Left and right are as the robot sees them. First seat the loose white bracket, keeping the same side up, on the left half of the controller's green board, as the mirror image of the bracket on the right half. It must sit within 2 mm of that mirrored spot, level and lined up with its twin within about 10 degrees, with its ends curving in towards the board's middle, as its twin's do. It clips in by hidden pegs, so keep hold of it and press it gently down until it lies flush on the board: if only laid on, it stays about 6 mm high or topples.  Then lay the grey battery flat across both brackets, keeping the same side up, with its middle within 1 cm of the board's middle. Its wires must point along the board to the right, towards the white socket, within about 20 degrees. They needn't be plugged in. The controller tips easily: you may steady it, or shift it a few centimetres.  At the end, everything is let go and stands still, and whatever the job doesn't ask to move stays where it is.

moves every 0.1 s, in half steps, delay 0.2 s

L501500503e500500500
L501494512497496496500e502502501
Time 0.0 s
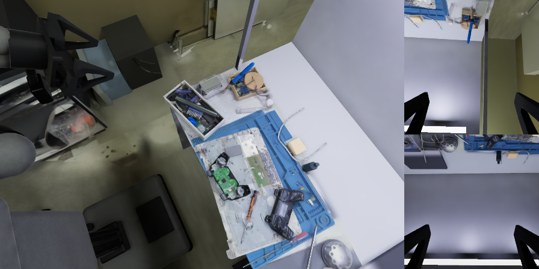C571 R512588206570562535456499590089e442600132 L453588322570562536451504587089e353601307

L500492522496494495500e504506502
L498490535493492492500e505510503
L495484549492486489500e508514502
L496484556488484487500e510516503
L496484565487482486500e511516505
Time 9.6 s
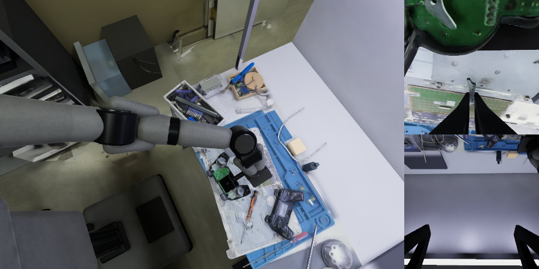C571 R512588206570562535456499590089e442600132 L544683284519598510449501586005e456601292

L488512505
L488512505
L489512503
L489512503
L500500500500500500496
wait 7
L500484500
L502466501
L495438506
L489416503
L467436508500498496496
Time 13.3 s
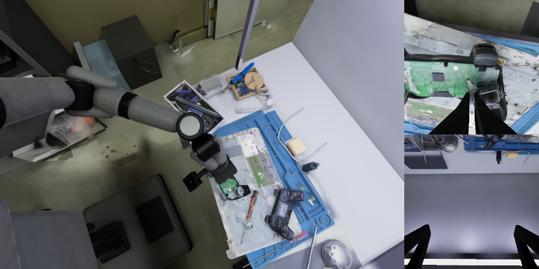C571 R512588206570562535456499590089e442600132 L517673284519598504444508583005e427609316

L503494495
L503496499
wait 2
L502502496
L502506492
L501508494
L500508496
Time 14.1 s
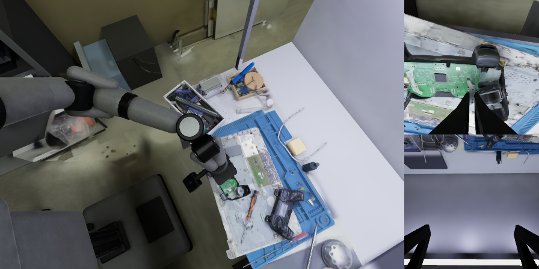C571 R512588206570562535456499590089e442600132 L517673283520598504445508583005e427609316

L498510499
L496514498
L497514496
L497512496
L499510497
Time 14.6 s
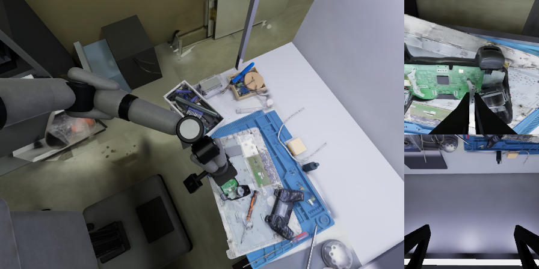C571 R512588206570562535456499590089e442600132 L518674282521598504445508583005e427609316

L498512499
L496512498
L495512497
L497512496
L498512499
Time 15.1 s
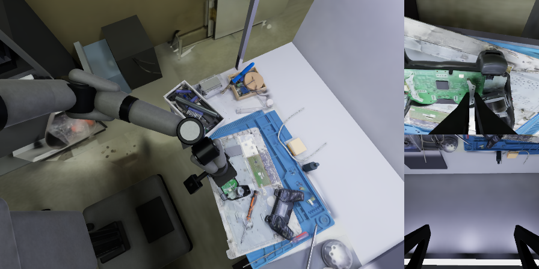C571 R512588206570562535456499590089e442600132 L518676282521598504445508583005e427610315

L496512498
L496514498
L495516497
L492518498
L500500500500500500496
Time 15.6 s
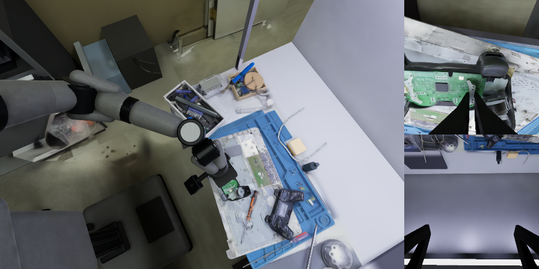C571 R512588206570562535456499590089e442600132 L518676281522598504446509584005e428611315

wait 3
L499502502500500500514
L499502502500500500508
L500502500500500500505
hold
hold
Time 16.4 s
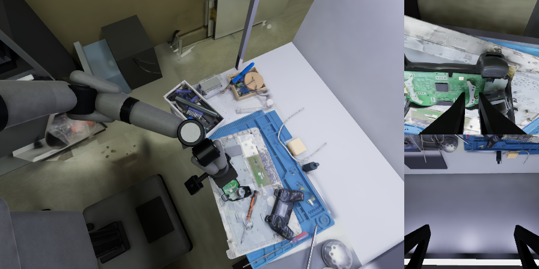C571 R512588206570562535456499590089e442600132 L519676281522597504446509584014e428611315

hold
L499486502
L499472502
L501456507
L503448515
L527458540506510501513
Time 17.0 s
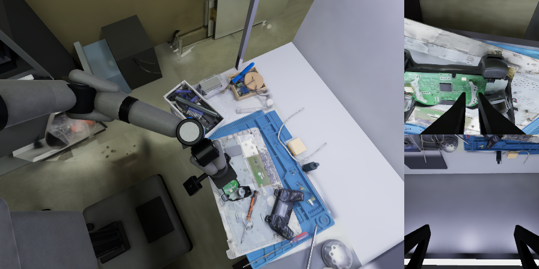C571 R512588206570562535456499590089e442600132 L518674280522598502446510584013e428610315

L544474558508520502513
L550482557506516501508
L552482547505518498515
L552488542504522500514
L548490542504518500508
